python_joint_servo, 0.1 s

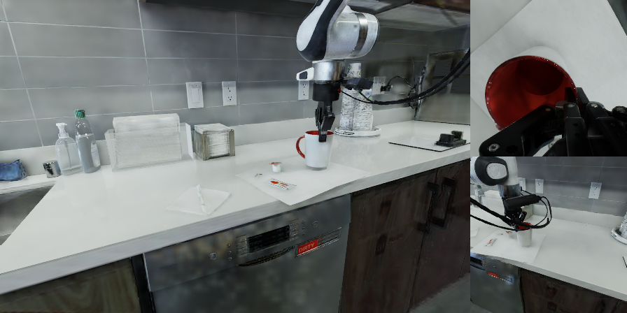R joints -11 6 1 -121 1 133 -75, 569 -102 117, 5 -3 -100, -89 45 -6, 6. Camera 9 390 270, 90 -32 -28, -35 -94 -4
arm.servo_j([-0.191, 0.113, 0.015, -2.117, 0.023, 2.320, -1.304])
arm.gripper.move(0.006)

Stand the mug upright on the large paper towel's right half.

arm.servo_j([-0.190, 0.109, 0.015, -2.148, 0.020, 2.350, -1.299])
arm.gripper.move(0.000)
